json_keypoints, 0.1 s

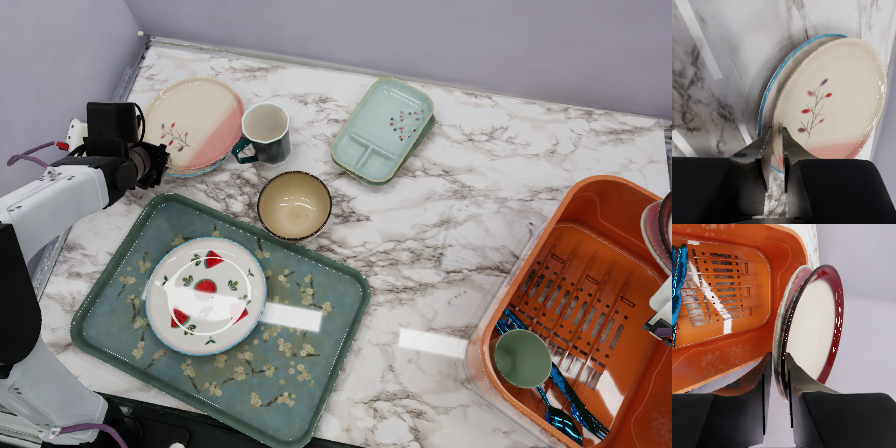R 290 -373 317, 69 12 -71, 71 -26 65, 16. L 469 408 30, 53 36 -77, 85 -18 50, 10. Camera 141 -10 751, 35 8 -93, 21 -98 -1
{"right": {"points": [207.3, -387.1, 402.6, 277.6, -368.5, 305.5, 303.1, -377.7, 328.7]}, "left": {"points": [405.5, 365.3, 122.2, 481.9, 405.3, 37.4, 456.1, 410.8, 22.2]}}

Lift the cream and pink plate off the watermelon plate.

{"right": {"points": [216.0, -397.0, 391.6, 284.5, -356.8, 301.2, 299.9, -361.0, 313.2]}, "left": {"points": [402.3, 363.5, 117.4, 472.3, 402.9, 27.8, 455.2, 406.5, 18.2]}}
